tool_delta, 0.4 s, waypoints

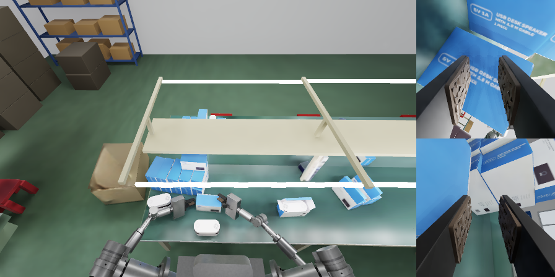R 65 1212 523, -70 28 65, 6 -89 45, 25. L -127 1298 527, 84 30 45, 6 -88 47, 25. Camera 1364, -1 75 66, 100 1 0

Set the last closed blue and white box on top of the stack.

R450451465498503494499 L499498503500499500499
